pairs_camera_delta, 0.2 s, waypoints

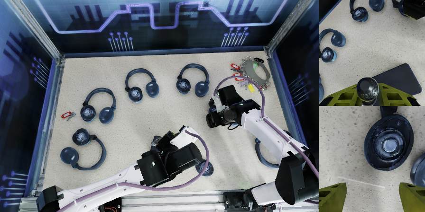R 257 60 893, -6 19 98, 96 -25 11, 58. L 52 112 725, 17 -36 92, 75 65 11, 16. Camera 917, -1 -40 -92

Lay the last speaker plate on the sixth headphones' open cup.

R: position x=-14 y=+26 z=-20 rotation rx=+3.8 ry=-1.4 rz=+0.3 grip=+1 | L: position x=+1 y=-1 z=-16 rotation rx=-0.3 ry=-2.5 rz=-0.1 grip=-16
